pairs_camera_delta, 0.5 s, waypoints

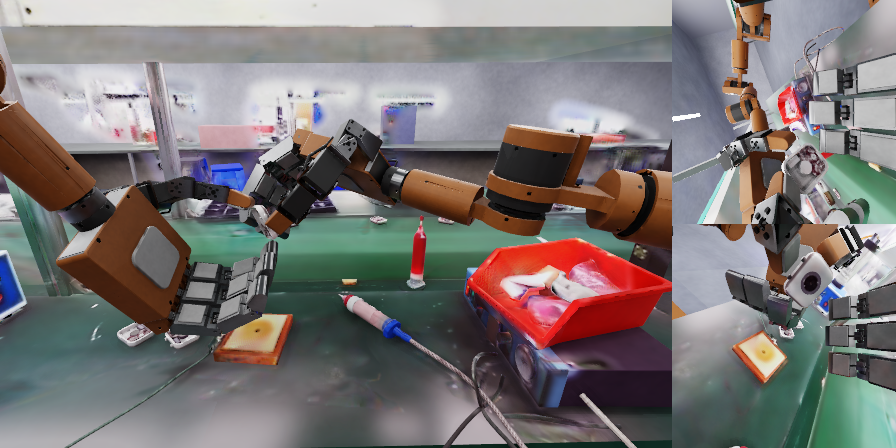R -86 -1 456, -45 85 -28, 22 -20 -96, 69, tips -133 -46 136, -172 -125 132, -147 -153 129, -123 -179 116. L -113 2 436, 90 -42 -10, 41 91 -10, 45, tips -132 57 131, -148 119 126, -113 136 127, -89 161 116. Base. Camera 364, 0 -94 -35

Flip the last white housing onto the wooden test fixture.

R: position x=+1 y=+1 z=+1 rotation rx=-0.1 ry=+0.2 rz=-0.4 grip=-33 thumb thumb_x=-1 thumb_y=-5 thumb_z=-4 index index_x=+27 index_y=+22 index_z=-2 middle middle_x=+37 middle_y=+31 middle_z=-2 ring ring_x=+34 ring_y=+31 ring_z=-2 | L: position x=+0 y=+0 z=+0 rotation rx=-0.1 ry=-0.2 rz=-0.1 grip=-1 thumb thumb_x=+0 thumb_y=+1 thumb_z=-1 index index_x=+1 index_y=-1 index_z=+0 ring ring_x=+1 ring_y=-1 ring_z=+0 | base forward=+0 left=+0 turn_left=+0.0
